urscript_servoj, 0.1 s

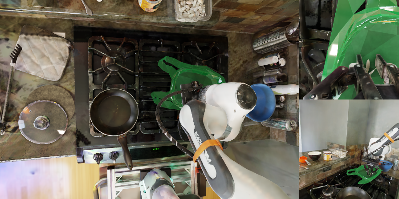R joints -19 -1 3 -142 1 142 67, 454 -124 77, 0 0 -100, 99 12 0, 28. Camera 452 209 770, -1 -21 -98, 0 -98 21
servoj([-0.3270, -0.0174, 0.0596, -2.4849, 0.0149, 2.4857, 1.1609])
rq_move(174)

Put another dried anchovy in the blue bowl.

servoj([-0.3270, -0.0090, 0.0597, -2.4877, 0.0143, 2.4978, 1.1626])
rq_move(175)
